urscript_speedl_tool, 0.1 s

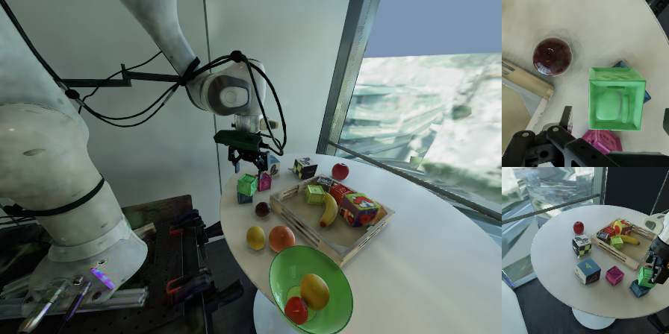R -2 309 500, 0 100 0, -89 0 46, 88. Camera 427, 1 48 88, 100 -2 0

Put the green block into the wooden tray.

speedl(in_tool([-0.001, -0.001, 0.035, 0.01, 0.02, -0.07]), a=5)
rq_move(0)
